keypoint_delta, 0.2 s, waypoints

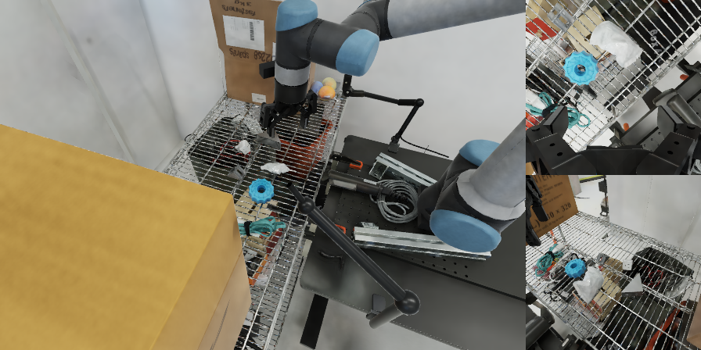R 58 503 578, 0 100 1, 92 0 40, 85. Camera 770, -1 77 64, 100 1 0

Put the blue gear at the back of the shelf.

R453602488501501504506500492
